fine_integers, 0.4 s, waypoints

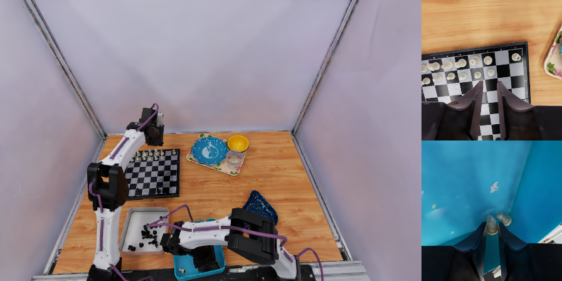R 42 -45 21, -2 -43 -90, 16 -89 42, 16. L 560 207 135, 62 -5 -78, -8 -100 0, 20. Camera -108 -16 886, 67 -4 -74, -4 -100 1
4227,-4469,2107,26880,2173,-731,1643,55957,20662,13473,29417,-1257,10241,1976

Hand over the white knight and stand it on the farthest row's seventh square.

6241,-3104,4042,27122,1633,1751,204,55957,20662,13473,29417,-1257,10241,1992
